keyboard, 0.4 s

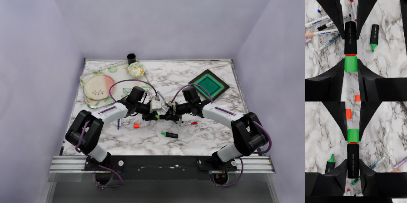R 91 870 403, -85 52 -1, 0 1 100, 26. L 32 870 404, 85 52 -2, -1 -3 -100, 26. Camera 966, 1 87 50, 100 -1 0

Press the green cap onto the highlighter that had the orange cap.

R> d1 x26 L> a1 x26
